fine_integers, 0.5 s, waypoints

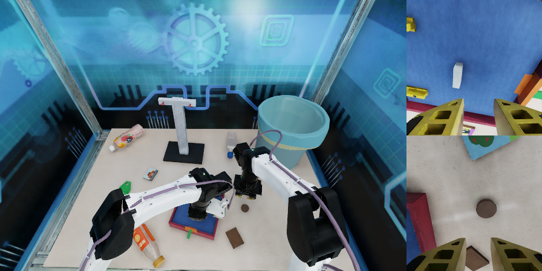R 319 -207 92, -1 0 -100, -22 -98 0, 20. L 265 -20 76, 13 16 -98, -99 9 -12, 27. Camera -42 -63 807, 69 3 -72, 2 -100 -1
31855,-20666,9197,31193,-3409,-187,2030,26538,-1976,7585,-19905,21536,412,2650

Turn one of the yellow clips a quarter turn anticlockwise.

33606,-12643,7309,31096,-4057,-228,2018,24243,-2338,8844,-23105,18999,-2964,2646
